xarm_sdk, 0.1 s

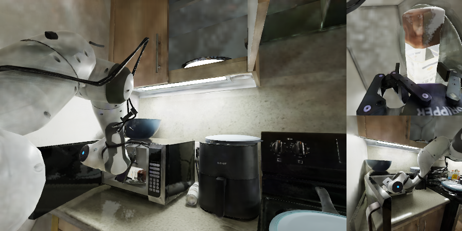R 755 337 106, 91 -3 -41, -40 16 -90, 79. Camera -30 -286 359, 90 43 7, 43 -90 1
arm.set_servo_cartesian([755.0, 337.4, 106.3, -114.2, 7.5, -95.3])
arm.set_gripper_position(765)

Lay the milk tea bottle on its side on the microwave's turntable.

arm.set_servo_cartesian([755.1, 337.7, 112.4, -114.2, 6.9, -95.6])
arm.set_gripper_position(769)
